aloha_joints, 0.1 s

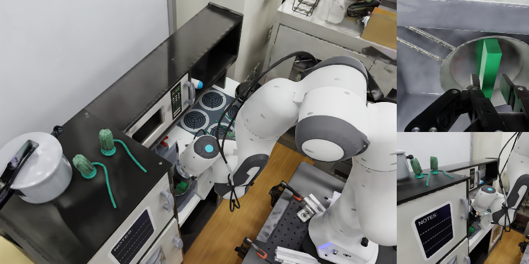R joints 19 25 -11 -139 -30 184 39, 554 116 -38, 36 0 -93, 0 100 1, 31. Camera 215 506 964, 31 -50 -81, -85 -53 0
[0.340, 0.429, -0.196, -2.423, -0.516, 3.211, 0.681, 0.35]

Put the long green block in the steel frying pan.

[0.319, 0.393, -0.173, -2.434, -0.515, 3.179, 0.668, 0.35]
